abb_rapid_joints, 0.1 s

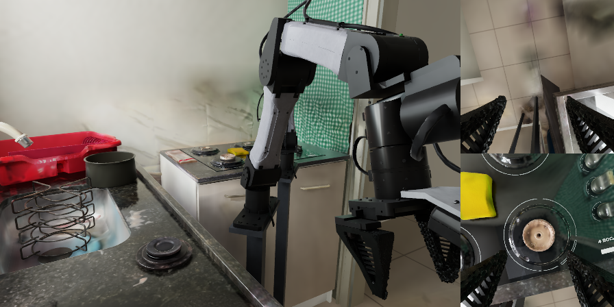R joints -76 88 51 -29 -9 -18, 106 -524 65, 23 -34 -91, -84 -55 -1, 88. L joints 126 115 101 -57 0 -1, -274 573 137, -19 26 -95, 80 60 0, 94. Camera -186 922 348, 33 -91 -23, -94 -34 0
T_ROB_R: MoveAbsJ [-75.9,88.3,51.2,-29.4,-8.6,-17.5], vmax, fine, tool0;
T_ROB_R: g_MoveTo 87.8;
T_ROB_L: MoveAbsJ [125.9,114.9,101.4,-57.3,-0.1,-0.9], vmax, fine, tool0;
T_ROB_L: g_MoveTo 93.6;

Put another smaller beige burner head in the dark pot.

T_ROB_R: MoveAbsJ [-75.5,90.6,51.3,-26.8,-8.5,-17.1], vmax, fine, tool0;
T_ROB_R: g_MoveTo 88.0;
T_ROB_L: g_MoveTo 94.0;
